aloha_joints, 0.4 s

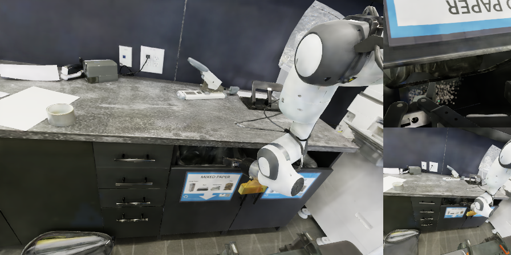R joints 2 57 -13 -115 153 120 -153, 639 -58 -143, 86 23 -46, -16 97 19, 88. Camera 34 353 432, 80 -25 -54, -18 -97 18
[0.037, 0.999, -0.233, -2.000, 2.677, 2.100, -2.675, 1.00]

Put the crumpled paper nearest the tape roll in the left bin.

[0.142, 0.655, -0.359, -2.336, 2.533, 2.279, -2.571, 1.00]
